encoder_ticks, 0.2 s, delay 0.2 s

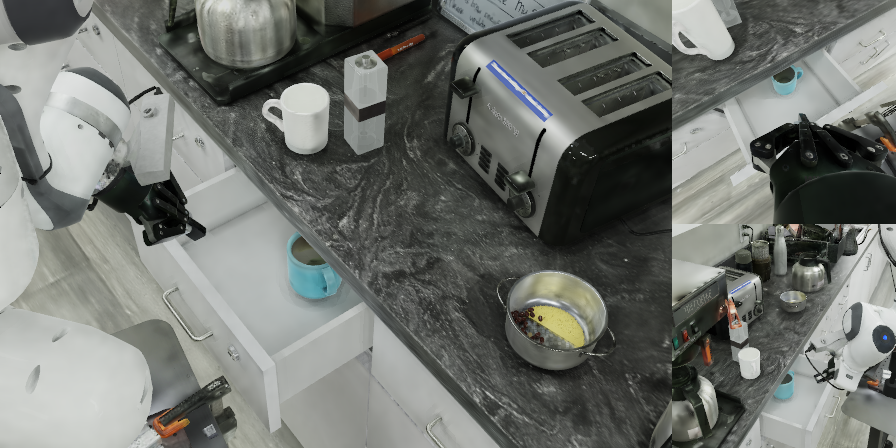R joints 48 8 17 -150 -69 141 -31, 255 329 2, 55 -18 -81, -39 -92 -7, 0. Camera 79 -459 888, 30 60 -74, 89 -45 0
2590,2139,2243,336,1266,3651,1694,0

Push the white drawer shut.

2638,2096,2290,233,1141,3643,1738,0
